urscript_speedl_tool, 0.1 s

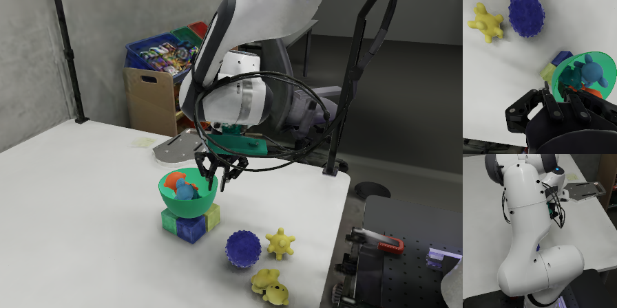R -39 520 759, -18 98 -2, -97 -19 -13, 28. Camera 644, 0 49 87, 100 0 0

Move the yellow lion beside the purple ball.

speedl(in_tool([0.024, -0.006, -0.093, 0.00, 0.00, 0.00]), a=5)
rq_move(161)
